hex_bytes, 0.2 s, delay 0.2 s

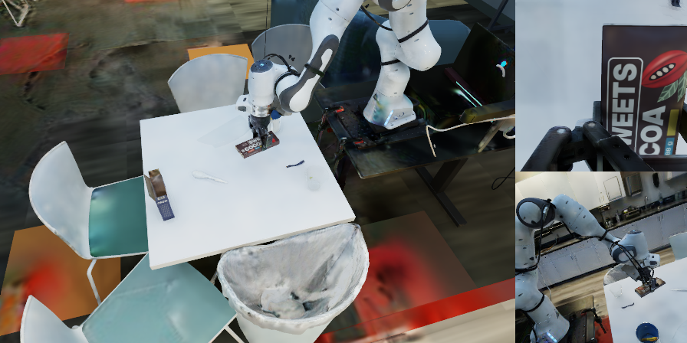R 13 927 908, 0 100 -1, 50 -1 -87, 64. Camera 1058, 0 77 64, 100 0 0

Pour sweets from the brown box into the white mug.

8DB7447F07FB7F390EB9A
